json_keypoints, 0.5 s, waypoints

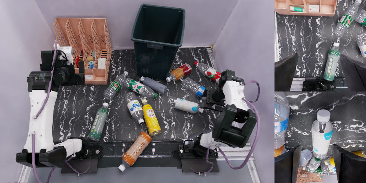R 249 -359 112, 9 0 -100, -96 27 -8, 62. L 266 307 315, 70 1 -71, 1 -100 0, 88. Camera -178 13 947, 51 0 -86, 0 -100 0
{"right": {"points": [238.1, -359.1, 231.5, 288.0, -370.3, 115.4, 209.2, -348.3, 108.5]}, "left": {"points": [181.5, 305.8, 400.4, 266.4, 252.6, 314.9, 265.1, 361.0, 314.9]}}

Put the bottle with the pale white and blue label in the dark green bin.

{"right": {"points": [237.9, -362.8, 220.3, 277.8, -374.7, 100.6, 199.5, -350.9, 100.1]}, "left": {"points": [181.6, 305.8, 400.4, 266.6, 252.5, 315.0, 265.3, 361.1, 315.0]}}
